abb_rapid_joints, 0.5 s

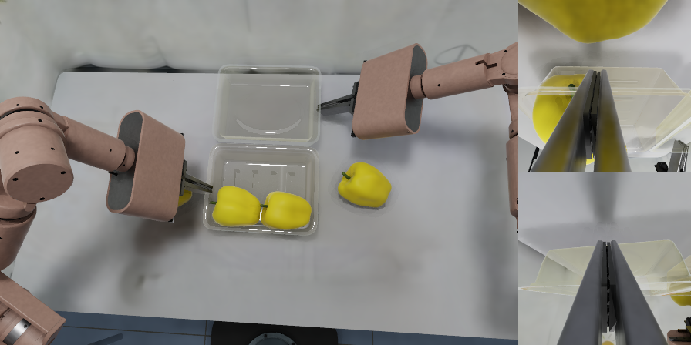R joints -44 93 103 -40 34 84 89, 612 -96 41, 12 69 -71, -99 17 0, 0. L joints -120 -94 127 -100 -37 106 -143, 441 128 57, -1 -43 -90, 100 -1 0, 0. Camera 292 -22 711, 27 7 -96, 5 -100 -6
T_ROB_R: MoveAbsJ [-43.7,92.6,102.6,-40.2,34.1,84.5,89.5], vmax, fine, tool0;
T_ROB_R: g_MoveTo 0.0;
T_ROB_L: MoveAbsJ [-120.4,-94.1,126.7,-99.6,-36.6,106.3,-142.7], vmax, fine, tool0;
T_ROB_L: g_MoveTo 0.0;

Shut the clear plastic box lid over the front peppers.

T_ROB_R: MoveAbsJ [-43.9,93.0,101.9,-46.6,34.0,88.8,93.1], vmax, fine, tool0;
T_ROB_L: MoveAbsJ [-120.3,-93.9,126.8,-99.7,-36.5,106.5,-142.9], vmax, fine, tool0;
